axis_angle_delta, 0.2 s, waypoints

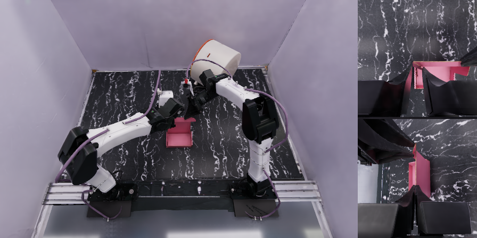R 321 -16 133, -29 85 -43, 84 0 -55, 1. L 298 73 129, 70 0 -72, 0 -100 0, 21. Camera -127 16 856, 51 0 -86, -1 -100 0

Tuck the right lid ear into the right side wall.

right rotation: 0.35 -0.94 0.03 0.1; gripper: 0.0
left position: -0.4 0.6 0.2; rotation: 0.95 0.29 -0.14 0.7; gripper: 1.5
